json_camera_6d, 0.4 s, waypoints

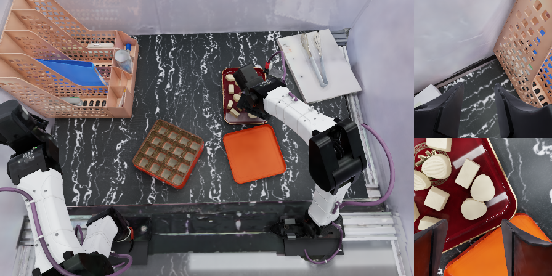R 170 -99 920, 24 -11 96, 89 43 -18, 66. L -495 -27 701, -78 -29 55, 45 -88 17, 39. Camera 894, -1 -34 -94
{"right": {"position": [0.170, -0.099, 0.920], "rotation": [0.392, -0.898, -0.199, 0.887, 0.427, -0.177], "gripper": 0.066}, "left": {"position": [-0.495, -0.027, 0.701], "rotation": [-0.433, -0.383, -0.816, 0.449, -0.877, 0.173], "gripper": 0.039}}

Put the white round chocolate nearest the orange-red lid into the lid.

{"right": {"position": [0.172, -0.101, 0.932], "rotation": [0.354, -0.915, -0.195, 0.910, 0.384, -0.153], "gripper": 0.049}, "left": {"position": [-0.495, -0.027, 0.702], "rotation": [-0.432, -0.383, -0.817, 0.448, -0.877, 0.174], "gripper": 0.040}}
